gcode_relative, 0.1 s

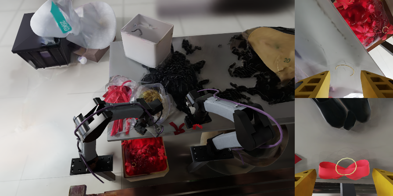R 162 -265 17, -2 -7 -100, 18 -98 7, 77. L 164 28 20, 0 0 -100, -79 61 0, 40. Camera -186 32 915, 52 -4 -85, -9 -100 -1

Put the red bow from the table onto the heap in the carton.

T1 G91 G1 X0.0 Y0.0 Z0.0 A0.0 B0.0 C0.0 S77.8
T2 G91 G1 X0.2 Y0.3 Z-0.3 A0.0 B0.0 C0.0 S39.1
